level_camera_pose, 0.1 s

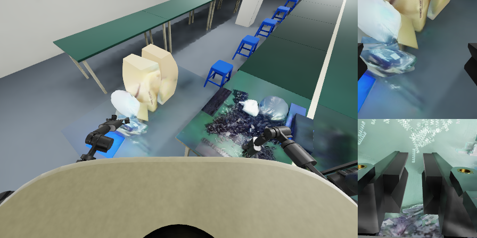R 501 922 278, 6 100 -2, 27 1 96, 12. L -417 749 487, -3 66 75, 100 3 1, 78. Base. Camera 935, 0 84 54, 100 0 0
R625731319506600498527501596012 L396687372497566575600503501078 B500500500

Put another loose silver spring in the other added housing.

R625731320506600498527501596006
